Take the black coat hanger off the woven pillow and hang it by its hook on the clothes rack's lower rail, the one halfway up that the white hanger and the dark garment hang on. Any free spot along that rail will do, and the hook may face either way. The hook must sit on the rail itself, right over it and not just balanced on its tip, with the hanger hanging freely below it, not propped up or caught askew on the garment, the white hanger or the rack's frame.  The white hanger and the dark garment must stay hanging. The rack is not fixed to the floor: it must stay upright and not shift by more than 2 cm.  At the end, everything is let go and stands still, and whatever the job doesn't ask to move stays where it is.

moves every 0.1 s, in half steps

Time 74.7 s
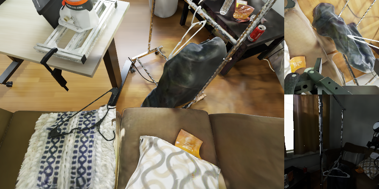C563 R494576389524597504548485587089e384494459

R487516477498496501460
R473532457500494503460
R471534452500494503460
R464542437497492503460
R459548428495490504460
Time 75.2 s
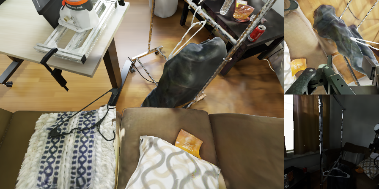C563 R491580385523597506546484587055e386493458

R453552420495488504469
R462540438495490504479
R462542435495490504489
R461542431494488505500
R455546420494486505500
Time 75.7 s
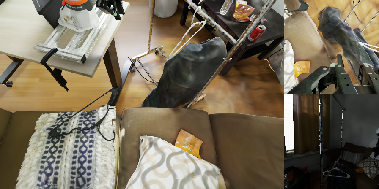C563 R485588375522597506542485590024e390489453

R463536432494488505500
R462536428495488507500
R459540425495488507500
R453546414495486507500
R463536429495490507500
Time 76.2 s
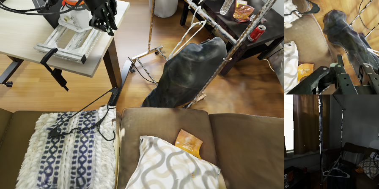C563 R477597363520598506537487592024e397486446

R463538429495488507500
R463542427495486507500
R460548419495484507500
R468536433495488507500
R469540430495486507500
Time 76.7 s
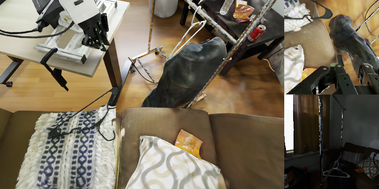C563 R470605353516599506531489594024e406483439

R469542427497486505500
R464548421497484505500
R472538435498488504500
R471540430497488505500
R472544428497486505500
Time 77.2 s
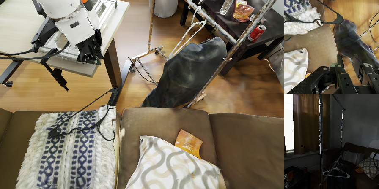C563 R464613344514599506525490596024e417482430

R465552420495484507500
R468540433496488508500
R465544428495486509500
R464548424495484509500
R460554416495482509500
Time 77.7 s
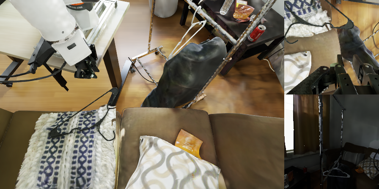C563 R460621336513599507518491598024e433483423

R463544429495486509500
R460550429496486511500
R463554429496484508500
R461560424496482508500
R467546437497486505500
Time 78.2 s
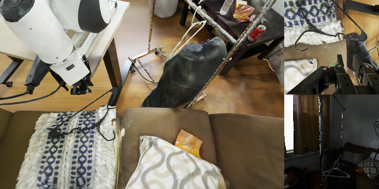C563 R452631324506600505510494599024e452491412

R468550436498484507500
R470554432497482505500
R466562424497478505500
R474550436497484503500
R471556436495482504500
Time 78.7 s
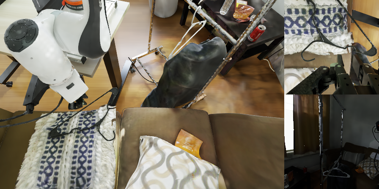C563 R445641316501600505500495600024e459500402

R472560435495480504500
R470568429494476505500
R477554441495482504500
R477560444495480504500
R481558446495478504500
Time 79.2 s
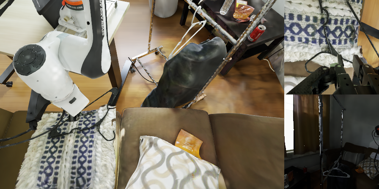C563 R440650309496600504489495599024e462508393

R484558446494478502500
R488546453496482501500
R490542459496484501500
R491536464496484501500
R495532468494484499500
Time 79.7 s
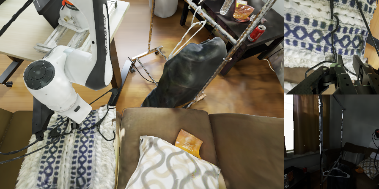C563 R437659304491600503478495597024e464516387

R496530470494486499500
R497524474496488498500
R498520476496490498500
R499520477496490498500
R499520477496488498500
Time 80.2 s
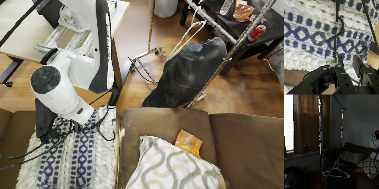C563 R436663302489599501472496596024e464520385

R499518480496490498500
R499514480496492498500
R500508482496494498500
R502504483497496497500
R502500483
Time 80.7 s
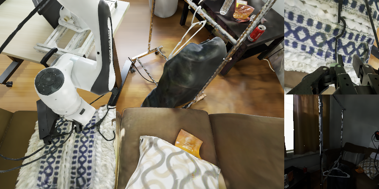C563 R436666302487599500468496595024e465521384

R502500483
R502500483
R501500486
R501500492
R502502496
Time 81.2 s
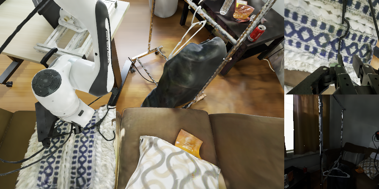C563 R436666300489599499467497594024e464521383

hold
hold
hold
hold
hold
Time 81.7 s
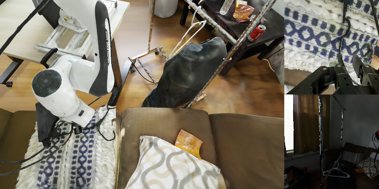C563 R436666300489599499467497594024e464522383

hold
R497526500
R494552499
R494552499
R492560496
R492556494
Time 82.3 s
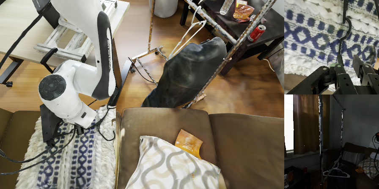C563 R436673301489599499467497594024e463526380

R494552492
R496536493
R496530493
R499526493
R499524493
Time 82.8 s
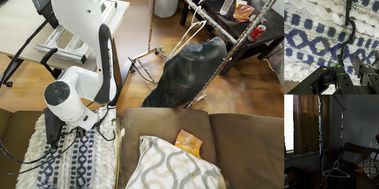C563 R435681300489599499467497594024e463532377

R498522494
R498518494
R498518494
R499518496
R499520496
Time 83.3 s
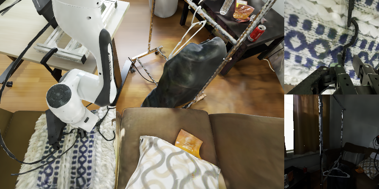C563 R434684300489599499467497595024e462534376

R499514496
R499510496
R499508496
R499508496
R499508496
R499506496
R499506496
R500506497
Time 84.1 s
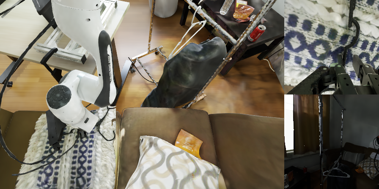C563 R434685300489599499467497595024e462535375

R500506497
R499506498
R499506498
R499506498
R499506498
R499506498
R499504498
R499504498
R499504498
R499504498498500501476
R499504498498500501476
R500506500500500500478
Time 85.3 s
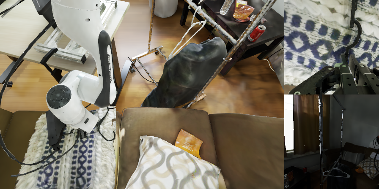C563 R435685299489599498467498594008e462535375

R498508507501500502489
R496508508503500500495
R496506508503500500495
R496506508503500500495
R496504508
R496504508
R496504508
R496504508
R499480508
R500456510
R509424514
R517392517
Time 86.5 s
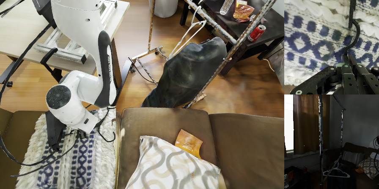C563 R434683298489599498467499594005e462534376

R537364526
R556348537
R551374541
R560382552504504499495
R564388559506504501495
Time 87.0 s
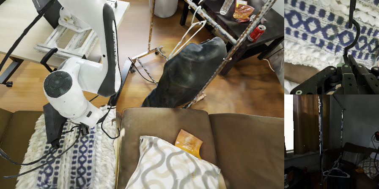C563 R443667299489599497465499594005e465523383

R546410553506506501495
R531430544504506499495
R510448538504506499495
R497458531506506501495
R494462528504506502495
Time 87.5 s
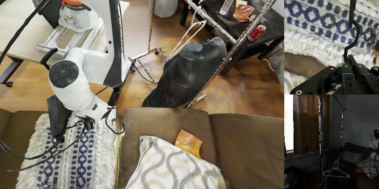C563 R447661302489599497465499594005e467517388

R499462524504504502495
R506464521
R511470514
R511478507
R504488502
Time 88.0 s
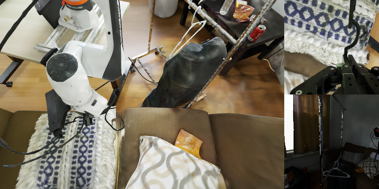C563 R448657305489599499467497594005e466513391

hold
R496504495
R498506494
R498506494
R499506493
R499506493
R499506493
R499506493
R499506493
R499506493
R499506493
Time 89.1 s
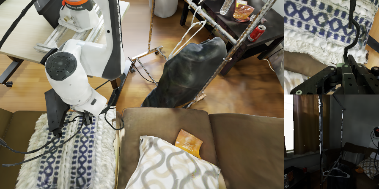C563 R448656305489599499467497594005e466513391

R499504493
R501502494
hold
hold
hold
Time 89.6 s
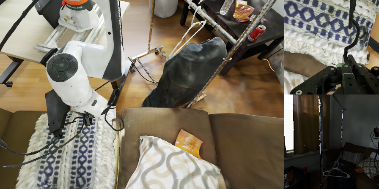C563 R448657304488599499467497594005e466513392

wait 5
R520480525500502497495
R539462548502502496495
R563438577502502493495
R580416605502500493495
R578410614502500493495
R569416616502500490495
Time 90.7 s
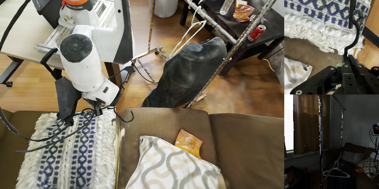C563 R458650311489599498467498594005e467506399

R557426611502502490495
R532446590504502492495
R531452586502502493495
R535456587503502495495
R545454593501502494495
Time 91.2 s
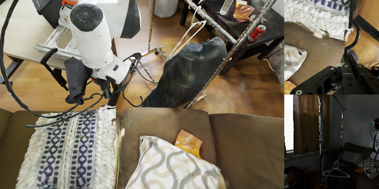C563 R468640324493600499467499594005e462496411

R539462582
R543466584501500494495
R544470585
R549472592498502494495
R541478578498502494495
